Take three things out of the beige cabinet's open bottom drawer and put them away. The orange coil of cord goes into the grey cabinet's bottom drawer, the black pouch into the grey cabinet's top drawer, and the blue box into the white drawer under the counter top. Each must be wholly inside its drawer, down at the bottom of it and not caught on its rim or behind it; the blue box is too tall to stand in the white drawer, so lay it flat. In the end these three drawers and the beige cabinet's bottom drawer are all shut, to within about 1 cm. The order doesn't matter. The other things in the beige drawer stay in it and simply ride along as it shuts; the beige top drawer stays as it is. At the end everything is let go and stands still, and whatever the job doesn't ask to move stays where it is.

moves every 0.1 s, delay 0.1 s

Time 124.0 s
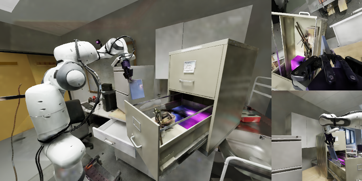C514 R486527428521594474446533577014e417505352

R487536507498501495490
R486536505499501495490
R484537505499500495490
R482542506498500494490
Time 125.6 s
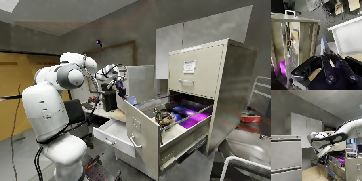C514 R471569439533587463446550568014e412504352

R488536509499501495490
R487538509499501495490
R487539510498501495490
R485543511498500495490
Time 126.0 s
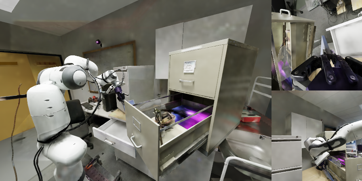C514 R467580443536584460447554566014e412505356

R488535509499501496490
R488537509499501496490
R488539509498501495490
R486543510498500495490
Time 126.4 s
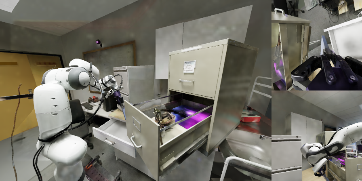C514 R463590446539582457448558563014e413507361

R488536509499501495490
R489538509498501495490
R489540509498501495490
R489544510497500495490
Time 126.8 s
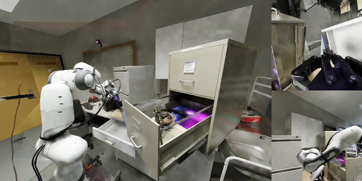C514 R459602449543578454449563559014e414510368

R491536508498500496490
R491538509498500495490
R491539510498500495490
R490543512497500494490
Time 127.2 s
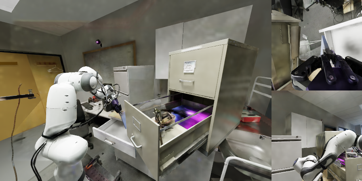C514 R457612451547574452450567555014e415513374

R492535511498501495490
R493537512497501495490
R494539513497501495490
R493544513496501494490
